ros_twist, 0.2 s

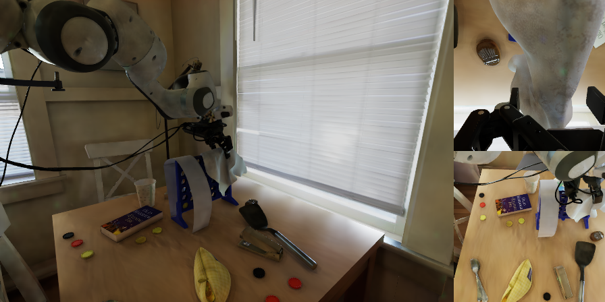R 817 148 229, 36 7 -93, 1 100 7, 75. Camera 181 -517 461, 69 69 -23, 70 -71 -1

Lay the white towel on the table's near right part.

twist: {linear: {x: -0.002, y: 0.001, z: 0.001}, angular: {x: 0.00, y: 0.00, z: 0.00}}
gripper: {position: 0.074}
